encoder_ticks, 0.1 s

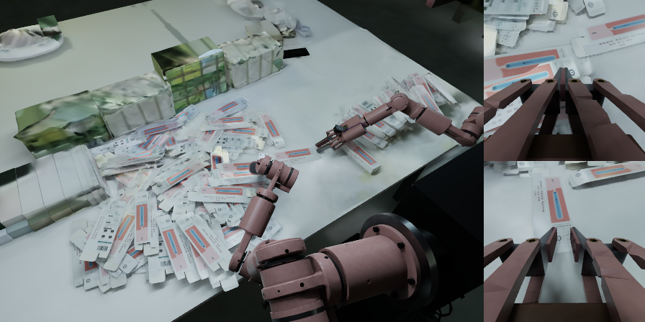R joints -72 70 82 -89 60 64 -42, 493 -144 20, 35 63 -69, 87 -49 0, 21. L joints -109 -98 129 -103 2 82 -22, 503 137 32, 48 -33 -82, -57 -82 -1, 0. Camera -84 573 962, 55 -33 -77, -51 -86 0
1230,2844,2978,1039,2731,2778,1573,21,811,930,3521,881,2074,2978,1792,0

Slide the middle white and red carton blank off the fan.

1208,2824,2990,1020,2747,2778,1572,20,811,930,3521,881,2074,2978,1792,0
